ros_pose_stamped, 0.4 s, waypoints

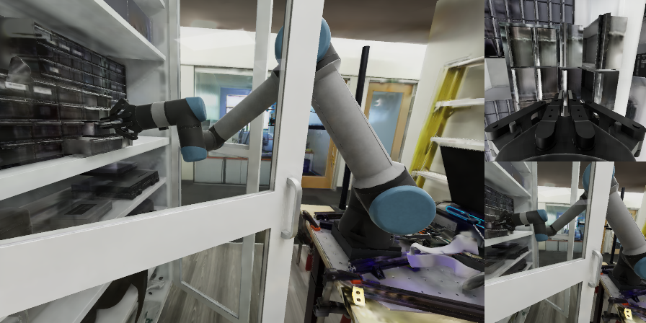R 827 -1 91, 98 8 -21, -21 -1 -98, 7. Camera 381 585 121, 4 -98 -20, -100 -5 6
pose: {position: {x: 0.8271, y: -0.0007, z: 0.0913}, orientation: {x: -0.569, y: 0.528, z: -0.427, w: 0.463}}
gripper: {position: 0.0071}

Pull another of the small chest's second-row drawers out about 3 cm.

pose: {position: {x: 0.8257, y: -0.0018, z: 0.0922}, orientation: {x: -0.569, y: 0.528, z: -0.427, w: 0.463}}
gripper: {position: 0.0221}
